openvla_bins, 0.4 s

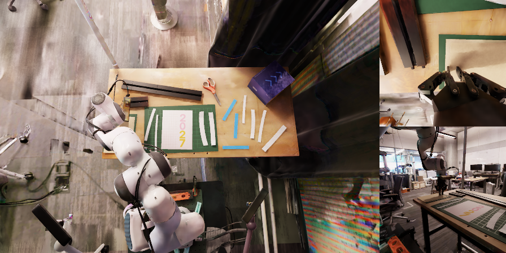R -432 -45 1337, -1 28 96, -4 96 -28, 20. Camera 1308, 0 -24 -97

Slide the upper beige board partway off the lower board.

127 141 125 128 128 127 59
